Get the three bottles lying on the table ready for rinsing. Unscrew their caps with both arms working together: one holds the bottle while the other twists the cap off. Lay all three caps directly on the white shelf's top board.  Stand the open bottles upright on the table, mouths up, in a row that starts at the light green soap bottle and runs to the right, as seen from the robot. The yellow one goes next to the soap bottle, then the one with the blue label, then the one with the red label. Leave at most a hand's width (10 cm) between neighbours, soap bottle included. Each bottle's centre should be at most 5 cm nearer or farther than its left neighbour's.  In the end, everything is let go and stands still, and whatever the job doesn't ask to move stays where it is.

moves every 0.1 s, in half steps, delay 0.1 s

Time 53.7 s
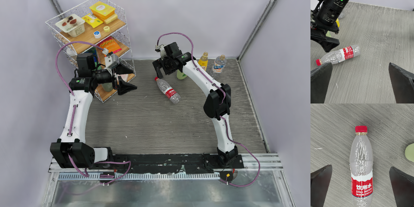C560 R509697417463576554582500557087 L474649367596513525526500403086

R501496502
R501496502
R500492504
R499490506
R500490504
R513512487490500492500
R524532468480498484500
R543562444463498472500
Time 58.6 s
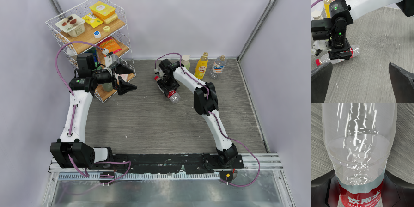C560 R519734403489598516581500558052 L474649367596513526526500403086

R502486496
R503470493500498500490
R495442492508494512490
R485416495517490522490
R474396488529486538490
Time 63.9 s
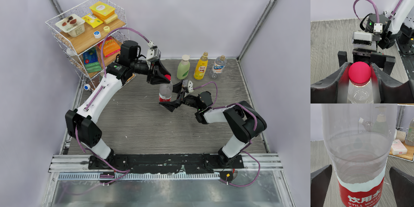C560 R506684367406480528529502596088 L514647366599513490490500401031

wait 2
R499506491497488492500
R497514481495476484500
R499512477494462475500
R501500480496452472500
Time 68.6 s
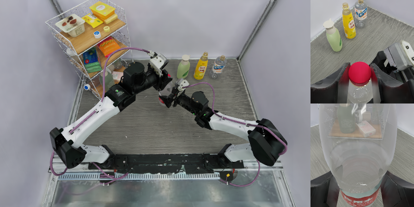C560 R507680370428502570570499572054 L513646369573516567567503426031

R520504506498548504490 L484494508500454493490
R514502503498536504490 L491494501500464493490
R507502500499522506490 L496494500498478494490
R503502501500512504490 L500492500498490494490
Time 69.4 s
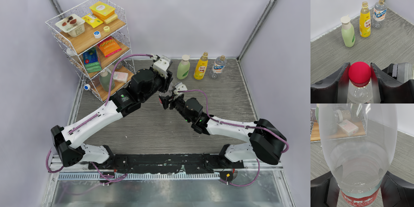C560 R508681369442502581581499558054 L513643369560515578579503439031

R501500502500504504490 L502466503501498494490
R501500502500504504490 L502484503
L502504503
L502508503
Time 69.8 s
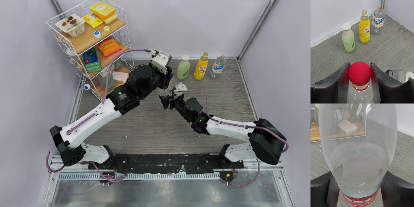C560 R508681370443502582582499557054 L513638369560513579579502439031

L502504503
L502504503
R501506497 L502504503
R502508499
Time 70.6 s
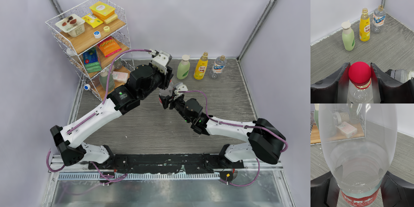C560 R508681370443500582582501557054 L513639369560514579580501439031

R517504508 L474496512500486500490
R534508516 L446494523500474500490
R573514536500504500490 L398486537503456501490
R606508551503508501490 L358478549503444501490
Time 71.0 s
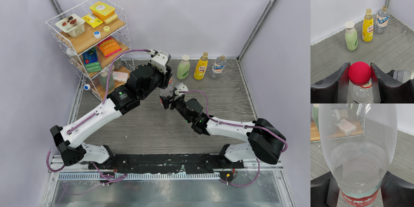C560 R512684372445504583583500555054 L510639371554514583584501445031

R627498561505510504490 L324468552504434500490
R631492563509508506490 L311462550504430500490
R628494563510508505490 L312462545504432500490
R628498563509506503490 L320466545504432502490
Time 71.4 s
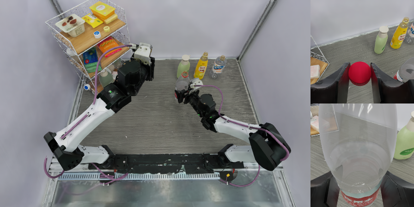C560 R533687382455504589589501545054 L489634379529510595596502471031

R625500562508506502490 L321464544504434502490
R626502566508508502490 L323454540507434500490
R626510566507508500490 L330454543506438498490
R627508568507510500490 L337460546504442500490
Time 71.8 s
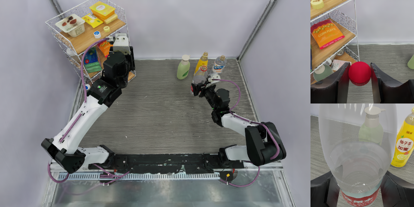C560 R558691394467503594594501533054 L463630388495507600600501505031

R629498571509510499490 L352472555501448502490
R632484579513512499490 L363484560498452501490
R632474584515512497490 L376490563498460501490
R635476584515512497490 L385492565500464500490
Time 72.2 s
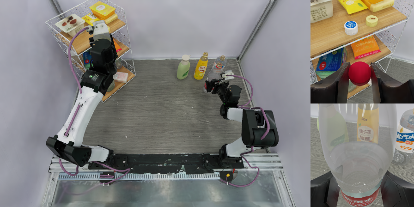C560 R581698404478507597598503521054 L440626398467506594594501533031

R638482582512514497490 L401496561499472498490
R641486583511514495490 L415496560501478497490
R637492583509514496490 L431500552501484497490
R631494585509514496490 L439504546500488496490
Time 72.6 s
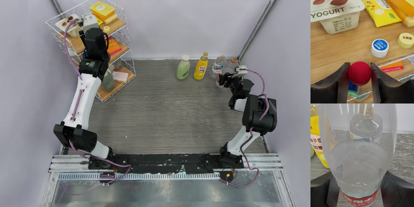C560 R607702418492505600600503508054 L423628410450509586587502550031

R613500587508512495490 L460510530497494495490
R600506588508512495490 L476510518496498493490
R580512587507508496490 L489510505494500494490
R569518584507508496490 L493508497495502496490
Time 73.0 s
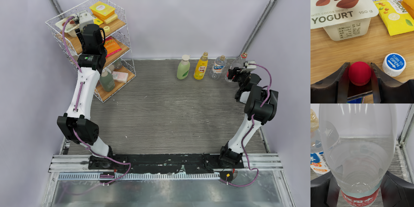C560 R622706430498504600600503502054 L418631415447511584585501553031

R551522579505506497490 L492506495
R536526574505506497490 L492506495
R523524554505504497490 L492506495
R517522537505502497490 L492506495
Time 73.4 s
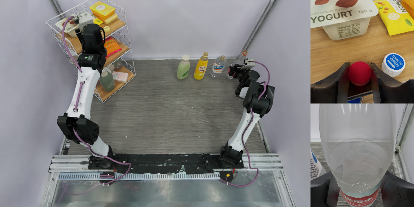C560 R628713441500503600600502500054 L418631415447511584585500553031

R510512522 L492506495
R505502516505500497490 L492506495
R505502511 L492506495
R504502509 L495506496
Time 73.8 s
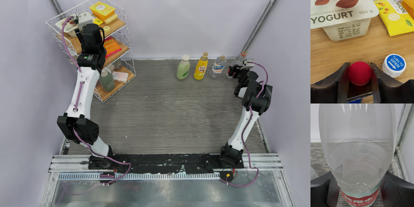C560 R630716444501500600600502499054 L418631415447511584585500553031

R504502509 L497506495
R504502509 L498506494
R504502509 L498506494
R503502508 L498506494
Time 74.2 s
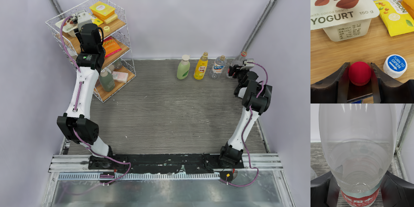C560 R630716444501500600600501499054 L417631415448512585585500552031

R502502503 L498504494
L500506496
L500506496
L501504497
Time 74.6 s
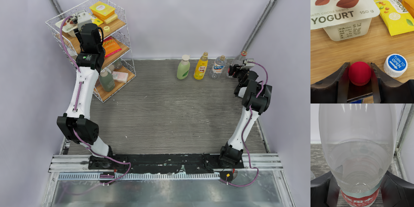C560 R630716445501500600600501499054 L417631415448512585585500552031

L501504497
L500504500
L500504500
L501504502
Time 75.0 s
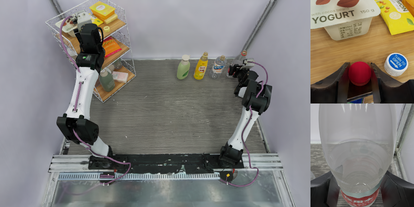C560 R630716445501500600600501499054 L417631414448513585585500552031

L501504502
L501504502498500501514
R500504500
R500506500497500499509 L500502500497500499510
R500506500 L501500497
R499508498497500499514 L503492491496498500500
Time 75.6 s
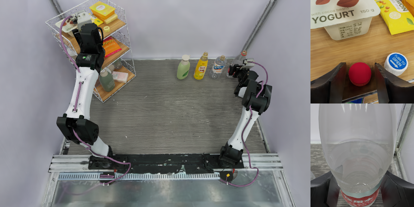C560 R630716445501500600600501499055 L417631414448513585585501552042

R498508497497500499506 L505486485
R498508489494500499526 L514478467498496501500
R498498482494500499518 L522472453503494501500
R498492468492500498520 L533464436504494500500
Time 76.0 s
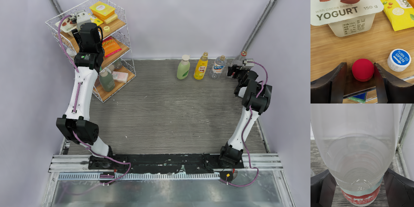C560 R630719444501505600600503499082 L418631411447517583585503553041

R498482456491500497505 L540458422507494500500
R500458438487500494500 L543454415512494500508
R501434428488498493500 L545452414515494497508
R504414410486498493500 L538452430517496496533
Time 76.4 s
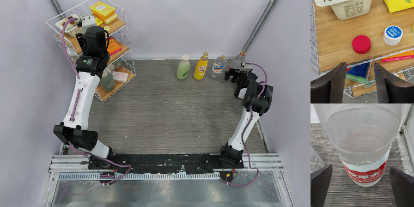C560 R628724438500516599600505499087 L425630401447519583585507552045

R507410396482498495500 L528456451518498495528
R508412405487498494500 L513466475518496495531
R504416421491498494500 L507474493516496495512
R500448452497496495500 L506474501516498495508
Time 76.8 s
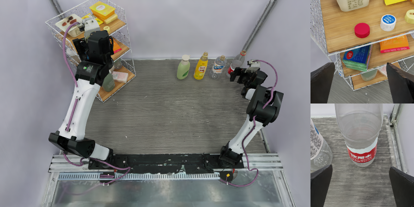C560 R629710425502524597600502497087 L429627393448518583585507552082

R495482470 L505472504516498495500
R494500483 L505470504517498494500
R496502486 L506468506517498494500
R498494489 L506468506518498495500
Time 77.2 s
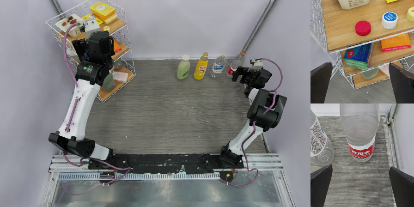C560 R629706421502527596600502497087 L429628392448519583585507552086

R499488491506496498500 L506468506518498495500
R500486493506498498500 L504470507518500495500
R502478499508498497500 L500474504514500496500
R502472503508498495500 L499482503509500496500
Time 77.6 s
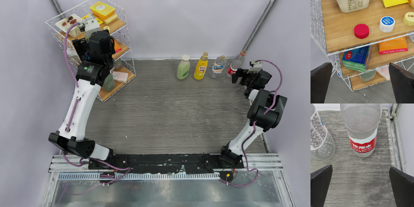C560 R629709419501529596600503498087 L430626393447516584585504553086

R500472504508500495500 L500488500506500498500
R500480504507500496500 L499492498
R502490503 L499496498
hold
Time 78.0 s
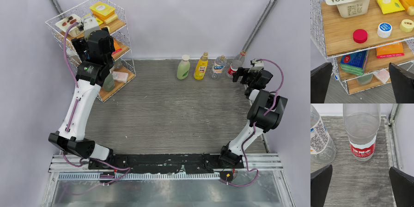C560 R629705420500525597600501499087 L430624393447513584585501553086

R500508500 L499504498
R500508500 L500506500
R500508500 L501508502
R500508500 L501508502
R500508500 L500506500
R500506500 L500504500
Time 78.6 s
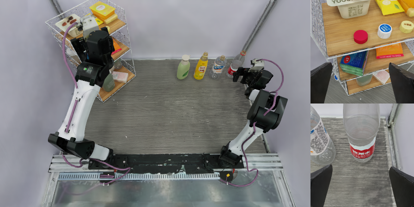C560 R629704420500525597600501499087 L430623393447513584585500553086

R500506500
R500506500
R500506500
R502506499
R502506499
R502506499
R500506500
R502506499
R502506499
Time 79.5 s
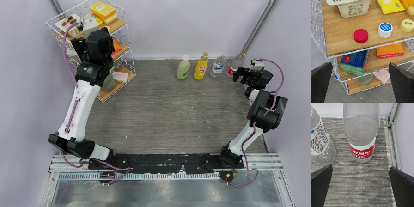C560 R629704420500525597600501499087 L430624393447513584585501553086

R502506499
R500506500
R500506500
R500506500
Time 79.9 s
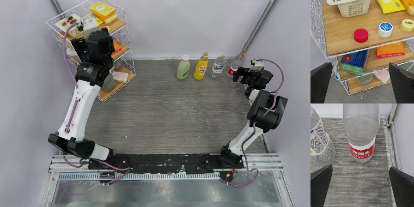C560 R629705420501525597600501499087 L430624393447514584585501553086

R500506500
R500506500
R500506500
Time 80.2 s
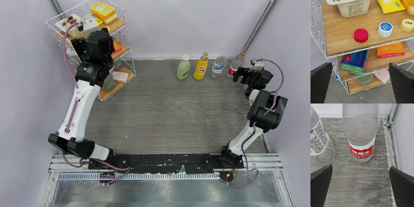C560 R629705420501525597600501499087 L430624393447514584585501553086

done
